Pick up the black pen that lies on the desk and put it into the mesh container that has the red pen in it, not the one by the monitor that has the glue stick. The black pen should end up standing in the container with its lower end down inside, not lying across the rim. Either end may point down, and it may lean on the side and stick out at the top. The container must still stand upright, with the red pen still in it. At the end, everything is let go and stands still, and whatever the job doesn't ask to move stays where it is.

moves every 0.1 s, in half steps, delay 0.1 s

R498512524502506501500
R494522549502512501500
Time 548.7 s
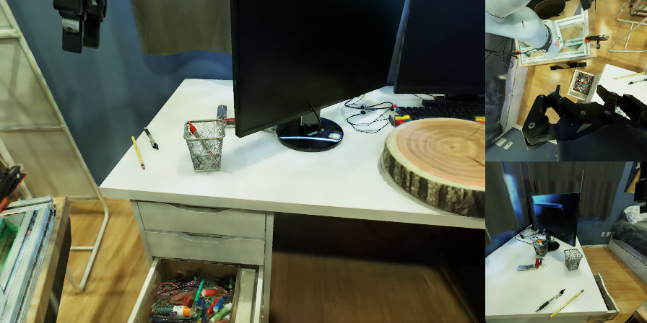C535 R446534360479595476482521596088e373443300

R491534575504518501500
R490542592504522501500
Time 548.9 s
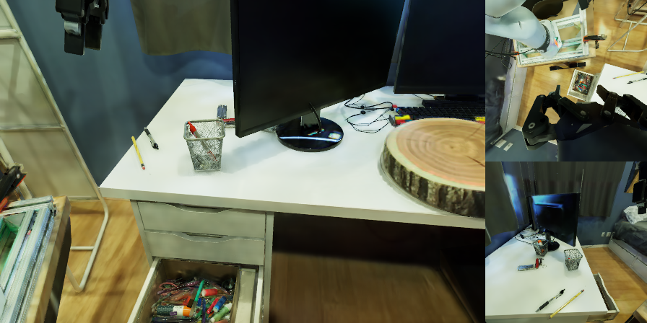C535 R445536363479595477484520597088e374442301

R490544599504524501500
R494532575503518503500
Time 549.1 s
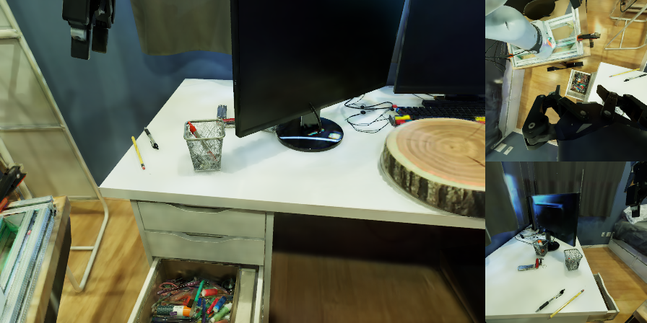C535 R444539369478595479488519597088e377441303

R495532573505518504500
R496534579505522504500
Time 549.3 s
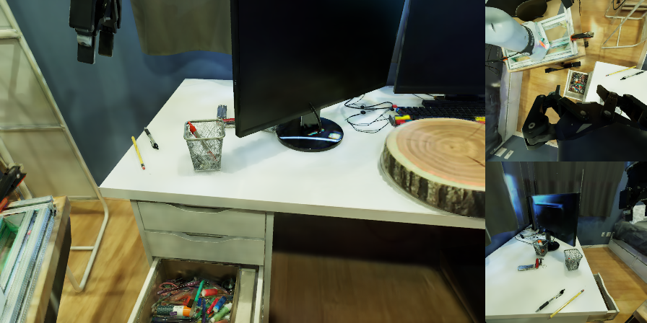C535 R443542374477595480492518598088e381440305

R494538590506526502500
R495530570503520503500
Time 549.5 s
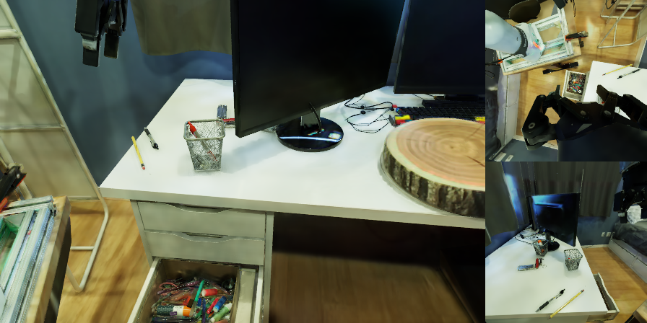C535 R443544379476596483496517598088e384439307

R495532573503520503494
R496536579505524504494
